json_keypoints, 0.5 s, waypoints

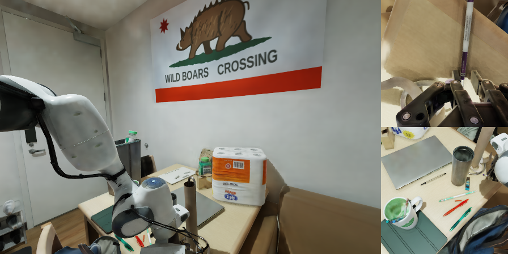R 542 -256 17, 19 -5 -98, -58 80 -15, 25. Camera 224 -624 575, 74 66 -11, 67 -75 -2
{"arm": {"points": [519.6, -249.1, 134.3, 554.9, -273.6, 20.0, 529.0, -237.6, 13.2]}}

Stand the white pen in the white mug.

{"arm": {"points": [517.9, -249.1, 132.3, 546.0, -264.0, 16.2, 534.3, -247.8, 13.1]}}
